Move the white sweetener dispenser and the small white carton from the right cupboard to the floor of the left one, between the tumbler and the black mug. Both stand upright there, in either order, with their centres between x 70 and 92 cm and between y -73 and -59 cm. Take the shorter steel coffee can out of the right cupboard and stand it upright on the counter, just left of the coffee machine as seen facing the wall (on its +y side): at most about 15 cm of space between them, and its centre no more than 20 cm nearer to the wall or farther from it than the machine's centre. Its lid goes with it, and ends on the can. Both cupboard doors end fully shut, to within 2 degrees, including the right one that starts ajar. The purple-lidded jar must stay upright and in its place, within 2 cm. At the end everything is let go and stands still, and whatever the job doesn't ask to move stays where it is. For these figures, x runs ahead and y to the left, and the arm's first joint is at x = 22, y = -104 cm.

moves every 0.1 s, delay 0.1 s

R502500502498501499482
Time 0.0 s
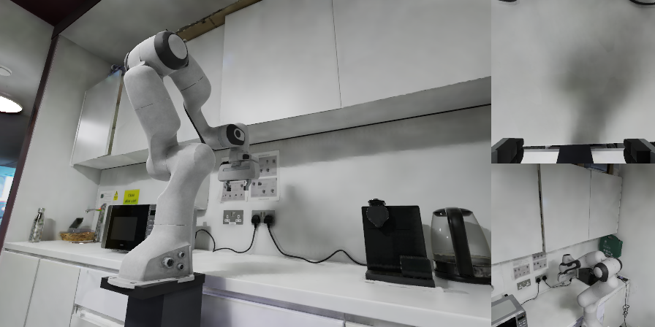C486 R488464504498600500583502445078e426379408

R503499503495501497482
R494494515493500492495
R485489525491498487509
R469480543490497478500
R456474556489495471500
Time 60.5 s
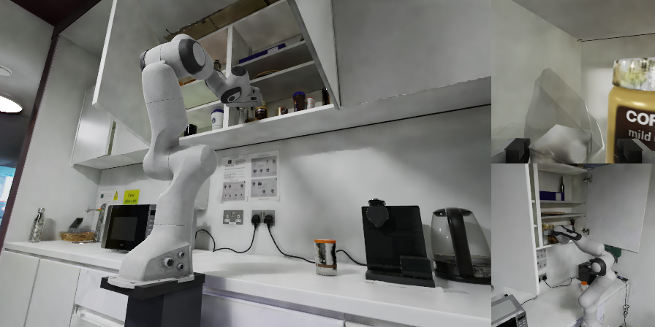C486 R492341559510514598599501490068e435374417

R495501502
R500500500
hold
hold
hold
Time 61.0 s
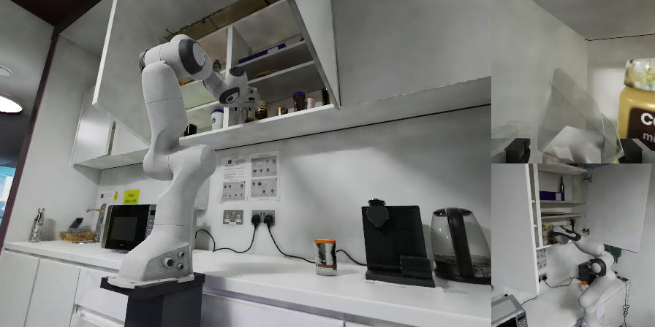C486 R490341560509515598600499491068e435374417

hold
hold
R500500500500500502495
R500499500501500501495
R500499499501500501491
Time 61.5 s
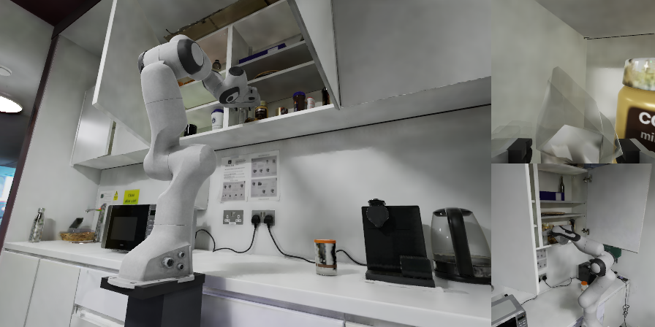C486 R490341560510516598599499490065e434374417

R500499499501500501491
R500499499501500501491
R500499499501500500491
R500499499501499500491
R500499500500499500491
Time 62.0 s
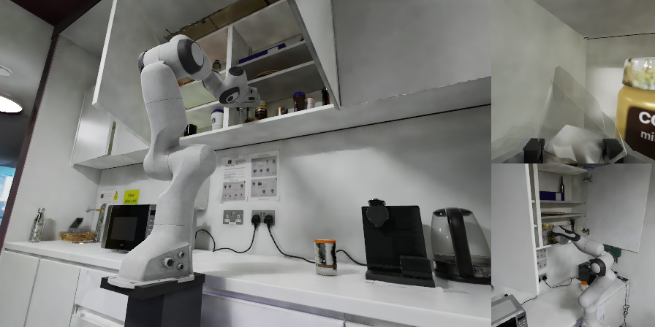C486 R490341560510516598599499490045e434374417

R500499500500499500491
R499499500500499500495
R499499500500499500495
R499500500500499500495
R499500500500499500506
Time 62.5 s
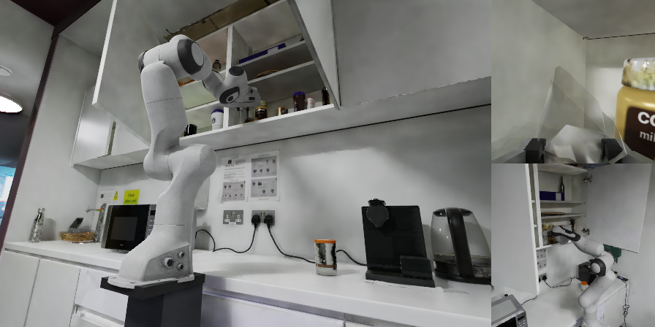C486 R491341560510516598599500490043e434374417

hold
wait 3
R498502496
R496504492499500501500
R495500492
R494497491
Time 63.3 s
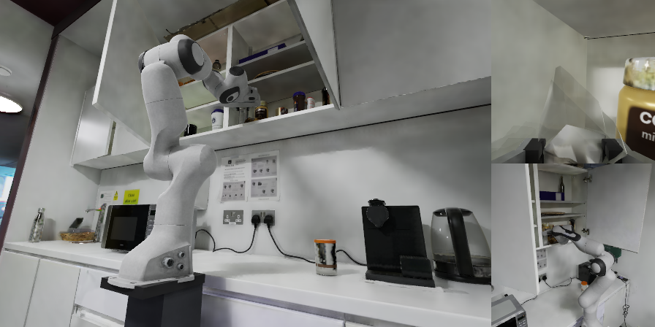C486 R490341560509516598600500491044e434374417

R492493489499501500500
R491490487
R488490482
R485491478498503500500
R481491473499504501500
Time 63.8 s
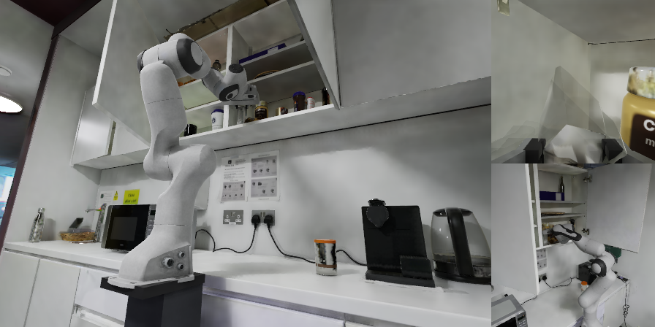C486 R488338558508516598600500492044e433375416

R477491468499505502500
R474493465500506502500
R472496462499507503500
R471499459500507504500
R471501457500508504500
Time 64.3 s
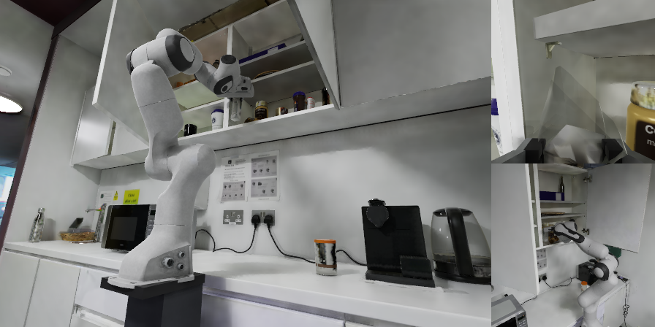C486 R480331550509513599599503490044e427378410

R464501452501510505500
R457502448502511505500
R451503460501514505500
R449505473499515504500
R452512503494518500500
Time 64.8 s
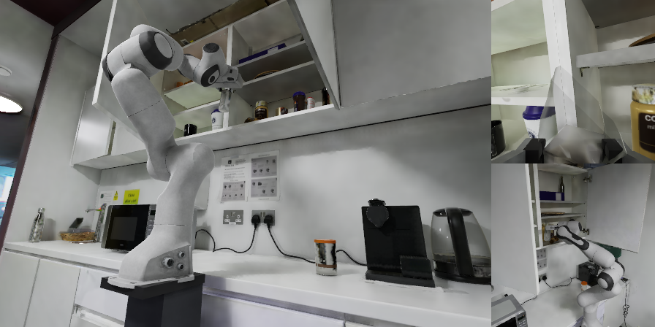C486 R465325536515509598598511484044e413385403

R456518529490520496500
R452524551488522494500
R447525564489524493500e443516565
R437524567492525493500
R430523565495525493500
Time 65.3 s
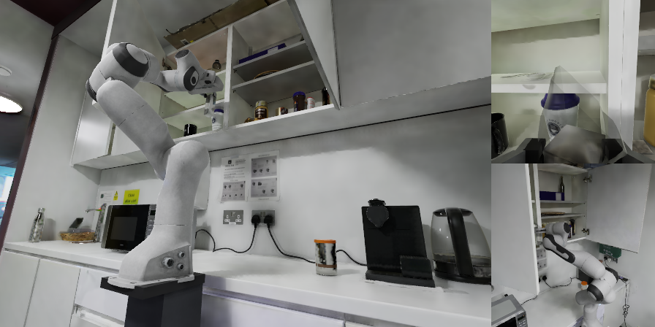C486 R443330549534518592594504465044e395392415

R434519557498523493500
R442515551501522493500
R471504531503519496500
R497495514505517500500
R506499512503510501500
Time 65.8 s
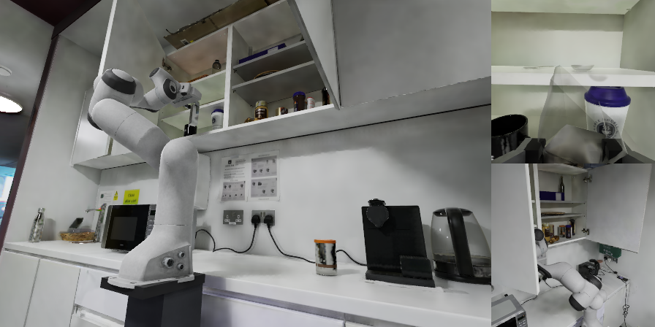C486 R418334568552516584585499447044e381401435

R505508517500503500500
R503514517
R504515517
R506512515
R507510513
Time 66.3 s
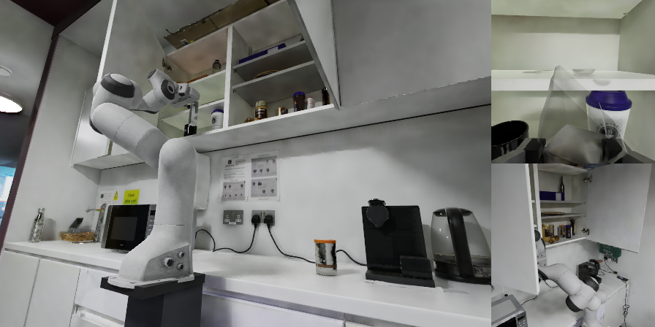C486 R417333570555515582583500445044e379403439

R508509512
R508509512
R508508511
R507506508
R505503504
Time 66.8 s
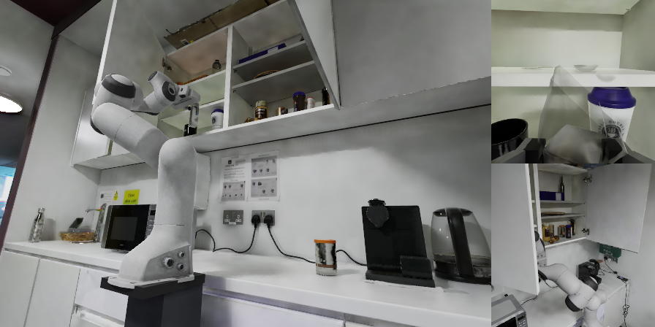C486 R418335572555516582583499445044e380402440

R502501501
hold
R499500498
R499500498
R499500498
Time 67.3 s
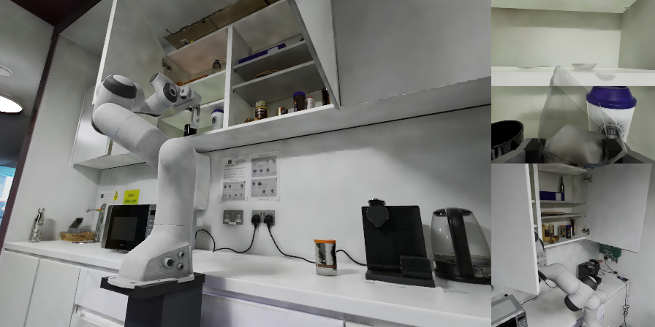C486 R419335573556515582583499444044e380402441

R499500498
R499500498
R499500498
hold
hold
hold
R502501499
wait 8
R500495507501500501500
R499491514
R506494534500501502500
R512498553498502503500
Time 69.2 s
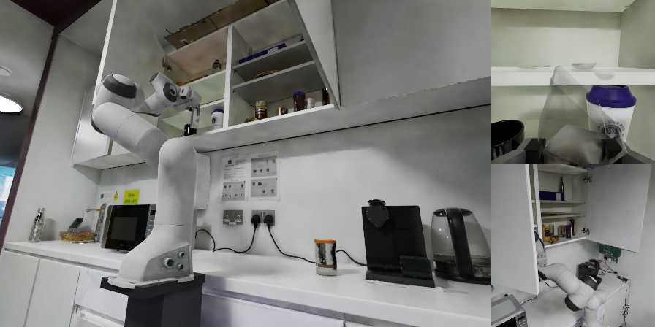C486 R419335573555516582583500444044e381402443

R519501566498504503500
R523501571498505502500
R521496560500504501500
R517493548502503500500
R513491537
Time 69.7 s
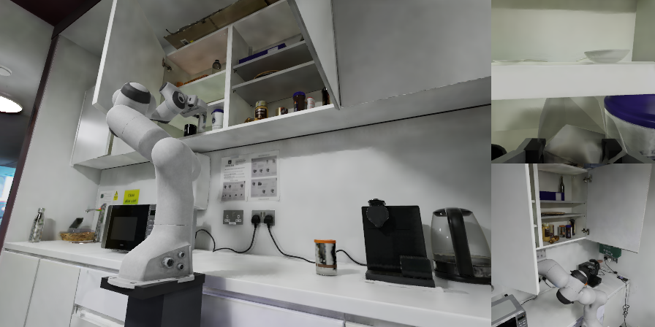C486 R427338593559518579580501440044e386399458

R510491531502500500500
R510493528
R512495527
R512501517502501498500
R511507506503504497500
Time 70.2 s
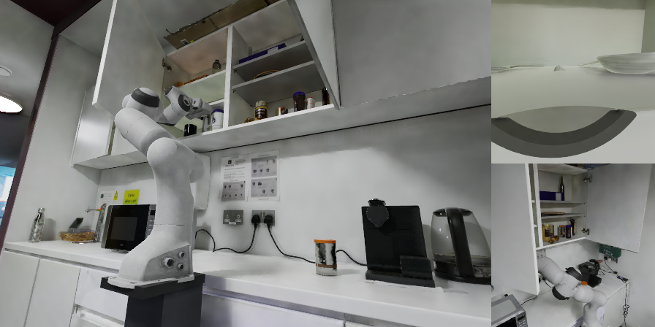C486 R431336601560517578579502439044e391398467

R500504495504504495500
R489502487504504494500
R493513496501502497500
R500525507497501500500
R506525511497502500500
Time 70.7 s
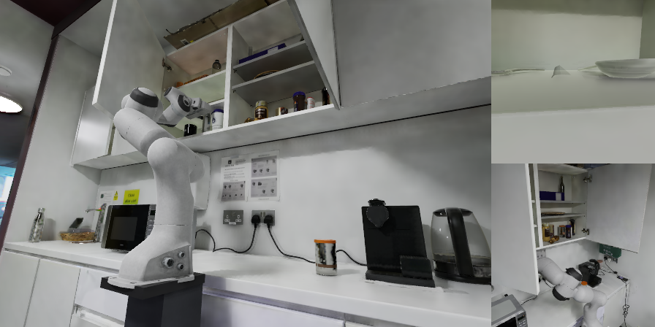C486 R430336600560514579580501439044e390399466

R509519510498502500500
R507511507
R505506506
R504505506
R504505506
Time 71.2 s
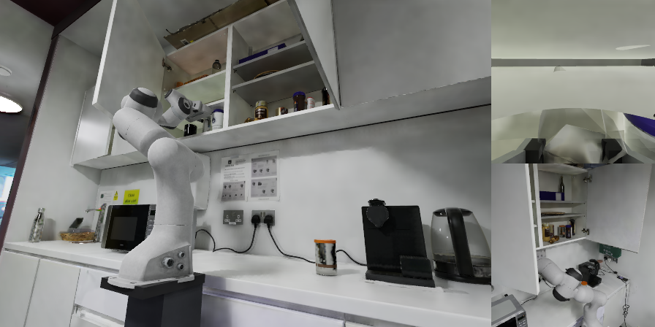C486 R431340601560517578579501439044e390399466

R504504505
R503503504
R501502503
R499501502
R497501500
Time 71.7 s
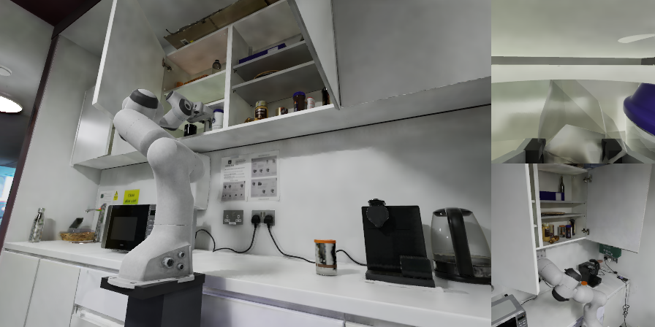C486 R433342603561516578579500438044e390400467

R498499499
R499499499
R500499498
R501499498
R501499498
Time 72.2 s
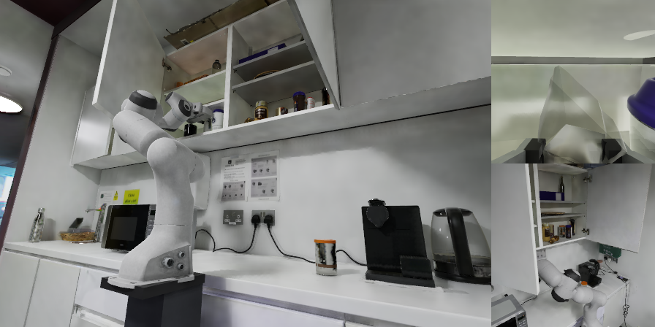C486 R432342603561515578579500438044e389401468

R502493498499501500514
R504488497499501500513
R500492493498502499510
R496499490498503498500
R489499479498503498500
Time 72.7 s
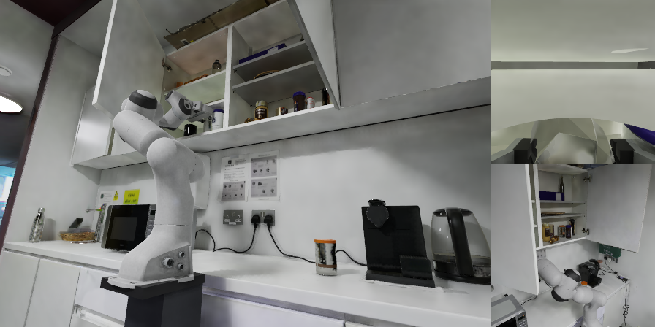C486 R433339602562515577578501437057e389401467

R483499469498503497500
R485489453498503497500
R489482442498502498500
R502477438497500502500
R514477439496498505500
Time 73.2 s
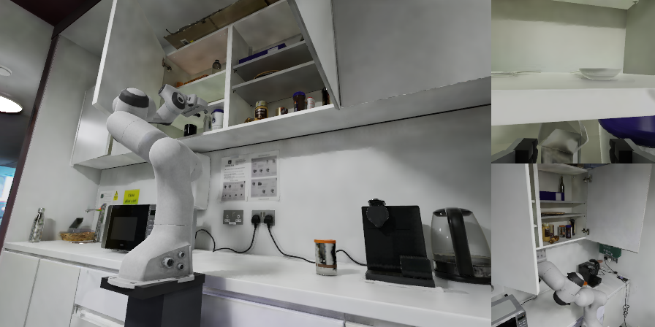C486 R427333589564511576576499436056e384402460

R529485446494498509500
R538493454492497512500
R553499456491497514500
R564501455490497516500
R577501449490498516500
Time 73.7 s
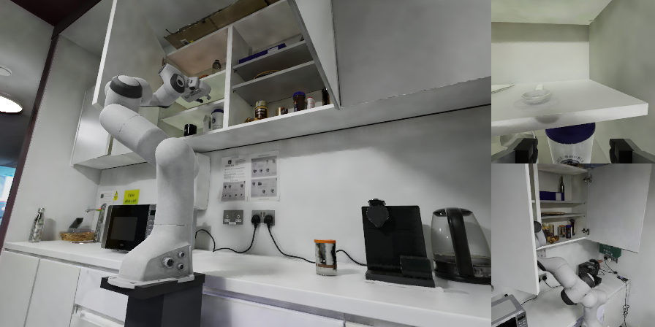C486 R435323568565517574575504434056e384398448

R584501445491499517500
R583504452492499516500
R579508460492499515500
R573513473493498513500e536472479
R569515482494497512500e537474483
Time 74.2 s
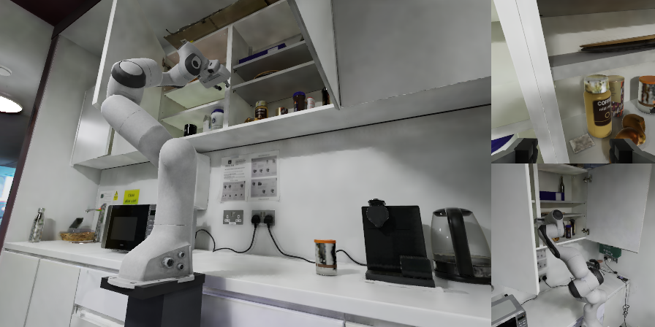C486 R467318540564532570569515429056e391390437

R576518486495497512500
R584519486495497511500
R596518486497498511500
R603515488498498511500
R604515490499497510500
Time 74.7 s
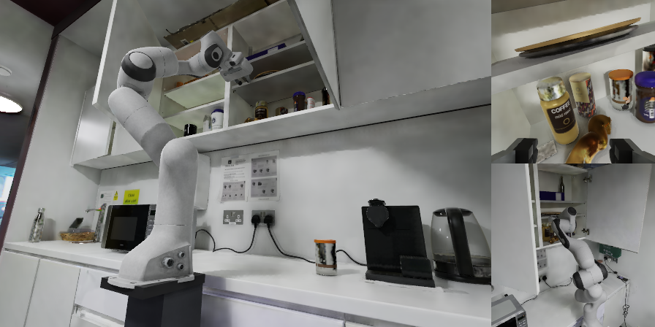C486 R496320526562540568565524427056e402383433

R602514493500497509500
R598514494501497507500
R595515495502497507500
R589516494503497506500
R585517494504497505500
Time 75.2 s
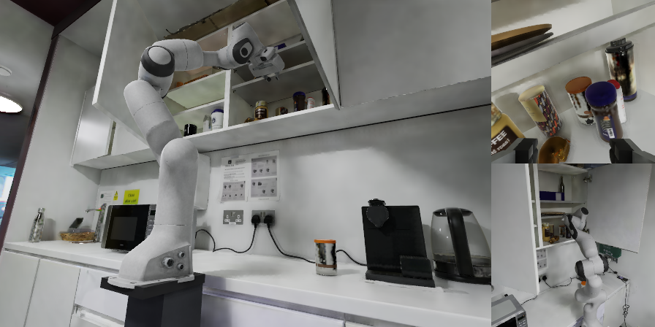C486 R532324512560543568559533427056e418376434

R579517496505497504500e556488502
R574518499505497503500e554490503
R572518506506496503500
R572519513506495502500
R568517525507495502500
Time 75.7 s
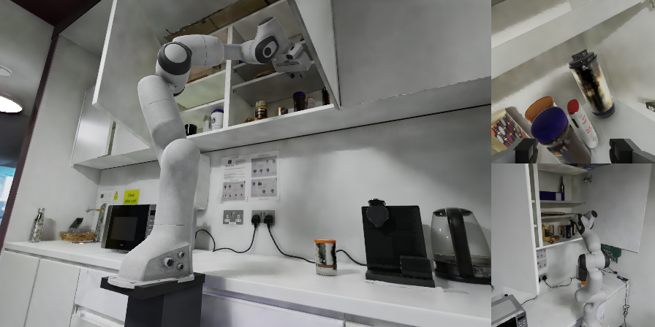C486 R558328500559537572557544430056e432372433

R564515534507494502500
R546503537508494500500
R529491536508495498500
R515506539503495500500
R507526543498494503500
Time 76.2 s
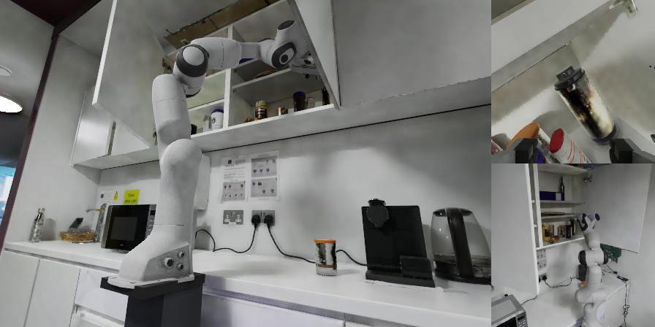C486 R574327502557527577558553438056e445371436

R506532539496494504500
R507530534496496503500
R507524529497497502500
R507521527497497502500
R507521527497497502500
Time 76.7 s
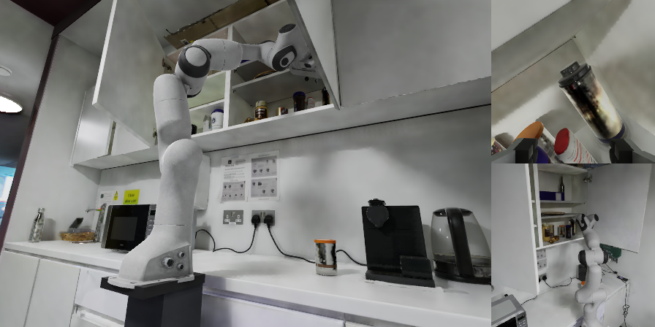C486 R574329505555528579559554440056e446371437

R507521527497497502500
R507521527497497502500
R507521527497497502500
R506525524497497502500
R505528523497497502500
R505529522496497502500
R503529520496497501500
R501527518497497500500
R499526516497497500500
R498525516497497500500
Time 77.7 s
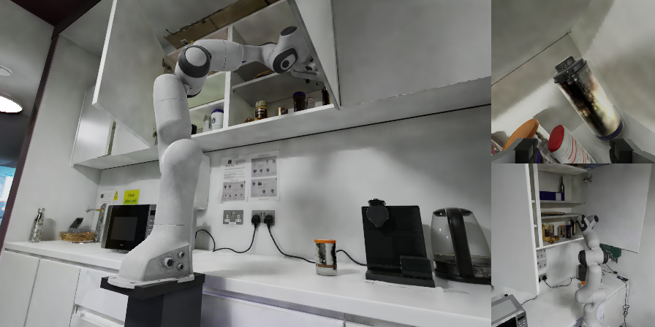C486 R575333506554528579559555440056e446371437

R497524515497497501500
R496524515497497501500
R496522516496497501500
R497521517496497500500
R497519517496497500500
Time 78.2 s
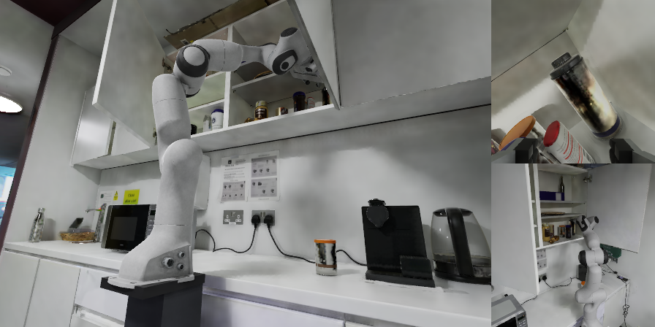C486 R575335505554528579558555440056e445371436

R498519518497497500500
R498519518497497500500
R499519518497497500500
R499516517497498500500
R499510512
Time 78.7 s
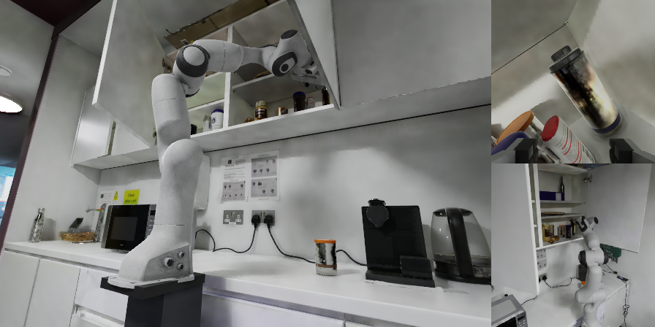C486 R574338507553530579559554440056e444371436

R500504507
R501500502
R502499499
R502499499
R502499499
R502499499
R502499499
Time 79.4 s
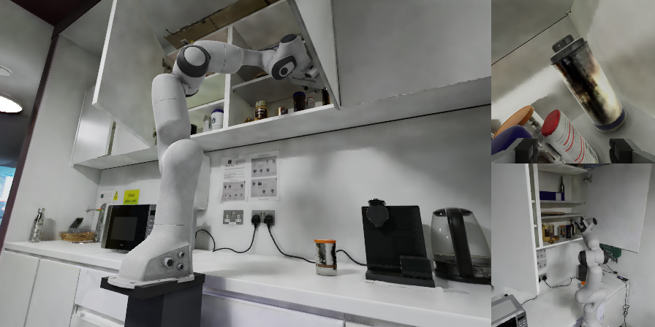C486 R574340509552530580560554440056e444371436

R502499499
R502498499
R502498500
R502498500
hold
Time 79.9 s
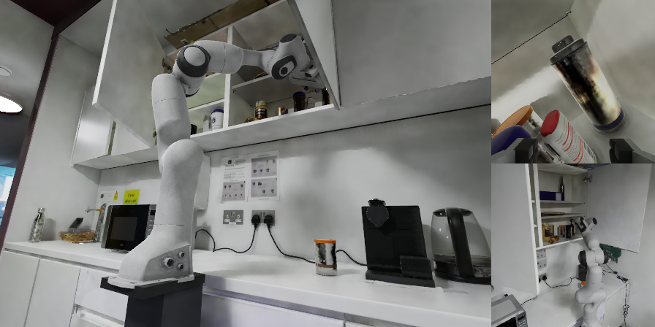C486 R574340509553531579560553440056e444371436

hold
hold
R501501502
R501501502
hold
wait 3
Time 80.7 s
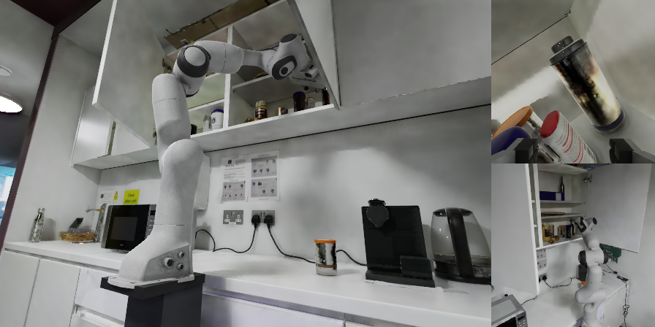C486 R574340509553531579560553440056e445371436

hold
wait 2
R501500502500499501500
R504499504501499502500
R506498508
R509497511502498502500
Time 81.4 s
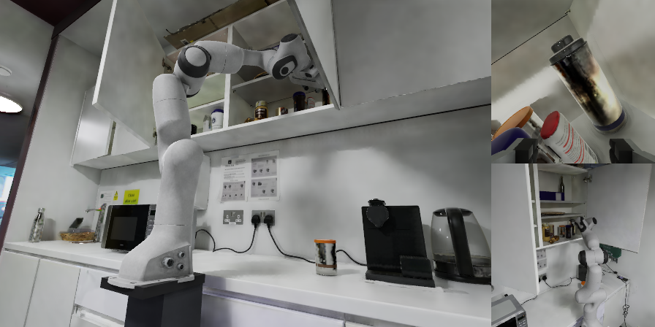C486 R575339510552531580559554440056e445371437

R509497513502498502500
R509497514502498502500
R508496514503497502500
R508495515503497502500
R507495515504496502500
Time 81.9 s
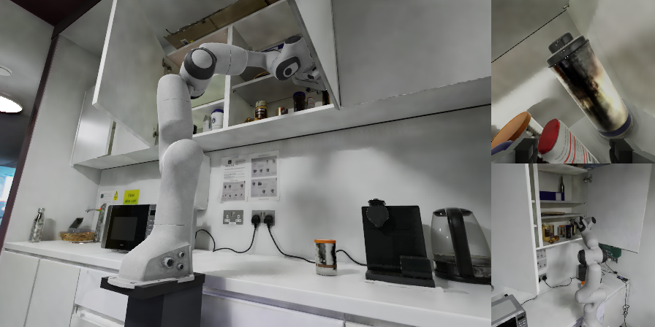C486 R578339514550532580559556441056e450371439

R507494516504496502500
R507494517504495502500
R507494518504495502500
R507495517504494502500
R506495516503494502500
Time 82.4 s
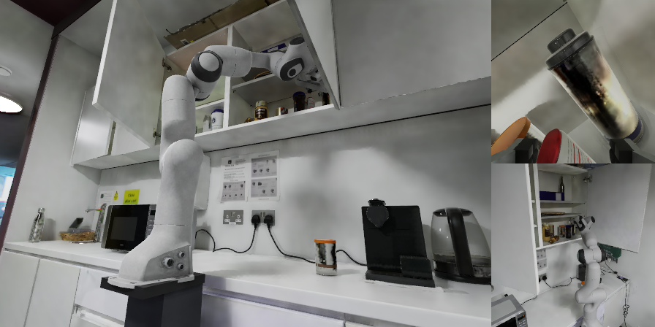C486 R581339518546533582559558444056e455372442

R505495515502494501500
R505495514502494501500
R504495513501495501500
R503496512500495501500
R502497510499495501500
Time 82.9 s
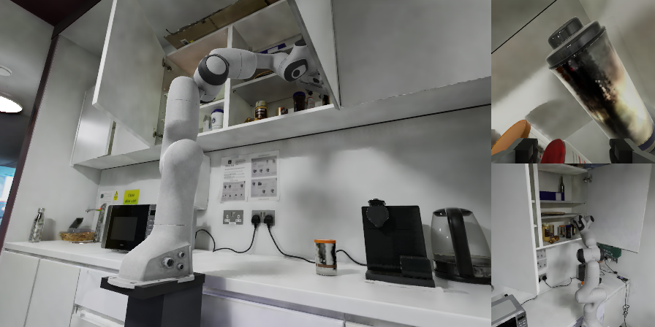C486 R583339523541535584561558446056e461373444

R502499508498496500500
R502499506497496500500
R502499505497497500500
R499496504498497500500
R497492502499497499500
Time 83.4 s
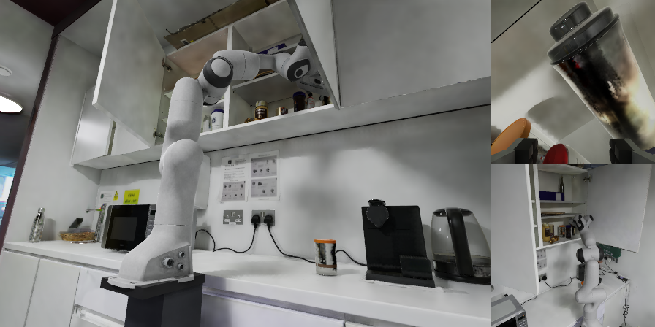C486 R583340525536539585563557447056e464374446

R498495502501497499500
R499498502503497498500
R500500501503497499500
R500500501503497499500
R499499501503497498500
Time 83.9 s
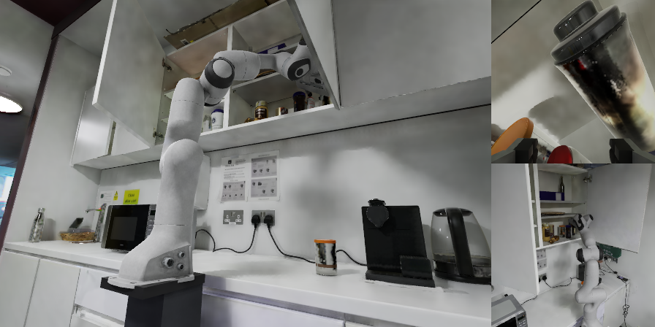C486 R583340526535539585563557448056e465375447

R498498501503497498500
R498497501503497498500
R498498500502498498500
hold
hold
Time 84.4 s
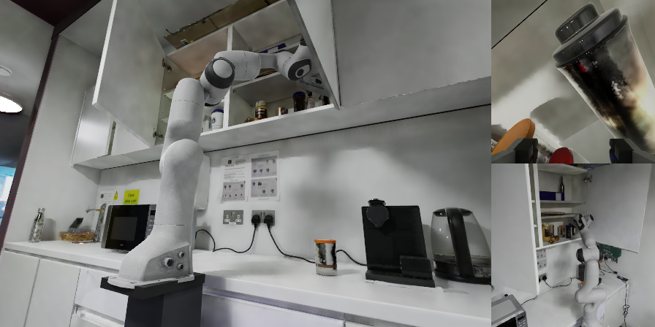C486 R583339526534537586565558450056e466375447

R498501501
R498502502
R498501501
hold
hold
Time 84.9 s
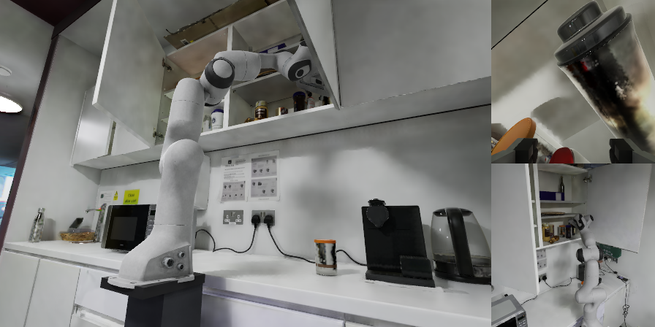C486 R583339526533537587565557451056e466375447

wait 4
R500500500
R501500500499499501500
R502500502498498501500
R503501503497497500500
R504500503496497500500
R505500504495497500500
R506500504495497500500
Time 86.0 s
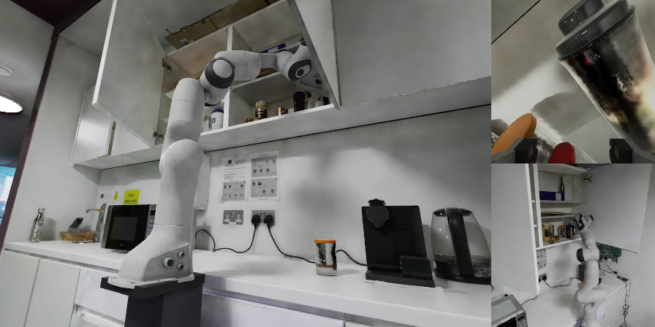C486 R582340527531539587566557451056e466375447

R508501504494497500500
R508502505493497499500
R509502504493496499500
R509503504493496499500
R509503503492496499500
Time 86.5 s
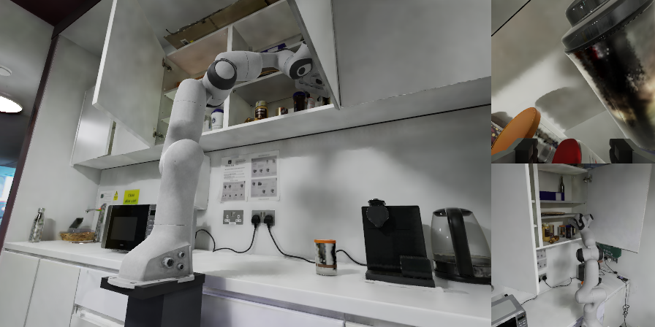C486 R581340528526542587568556453056e468375448

R509503503492497499500
R509504503492497499500
R508505503493497500500
R507505503493497500500
R506503502493497500500
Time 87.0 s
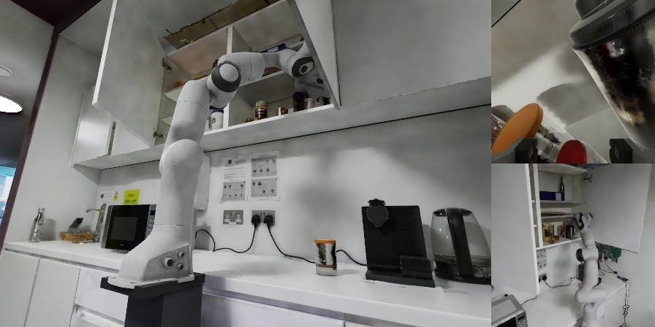C486 R580340529521546586571554454056e472377449

R504502501494498500500
R505504500495499500500
R506507499496501500500
R506507498496501500500
R506507498496501500500
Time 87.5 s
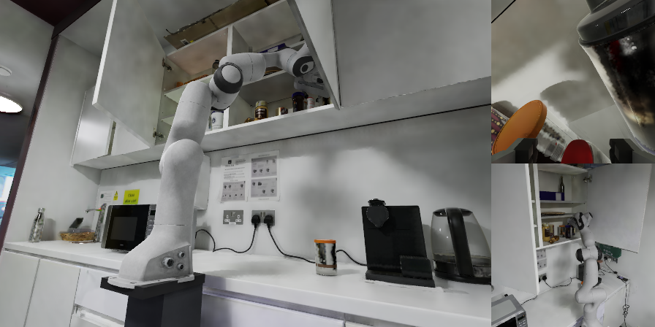C486 R579340530518547586572553455056e474378450

R506507498496501500500
R506507498496501500500
R506507498496501500500
R506507498497501500500
R505506500
R505505500
R504504501
R503503501
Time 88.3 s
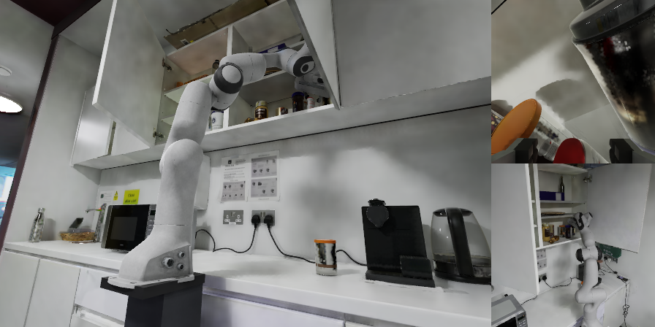C486 R580341529519549585572552454056e474378450

R502502501
R502502501
R502501501
R501501501
hold
